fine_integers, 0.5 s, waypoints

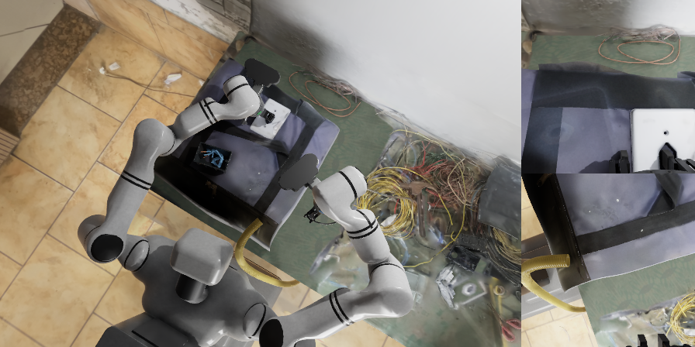R 301 -176 515, -1 0 -100, 94 -35 -1, 17. L 518 94 377, 27 -3 -96, -7 -100 1, 43. Camera 124 -112 1520, 19 11 -98, 46 -89 -1
30059,-17636,51503,-25780,-17918,94,1667,51811,9404,37732,30929,-1002,4324,4318

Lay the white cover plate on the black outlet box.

30060,-17636,51504,-25792,-17912,96,1762,51787,9388,37551,30938,-1016,4359,2121
